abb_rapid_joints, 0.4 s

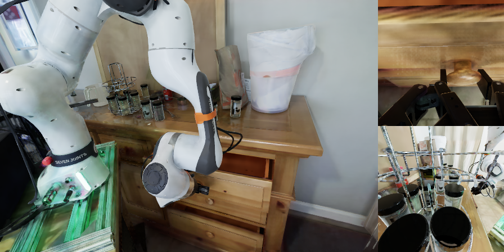R joints -12 43 -15 -141 110 128 1, 365 -74 -193, 45 48 -75, 72 -69 -1, 43. Camera 208 -588 357, 25 85 -45, 94 -33 -10
MoveAbsJ [-11.5,43.2,-14.6,-141.4,109.8,128.3,1.4], vmax, fine, tool0;
g_MoveTo 43.2;

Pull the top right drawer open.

MoveAbsJ [-11.7,40.9,-21.9,-144.5,102.9,135.2,0.9], vmax, fine, tool0;
g_MoveTo 3.1;
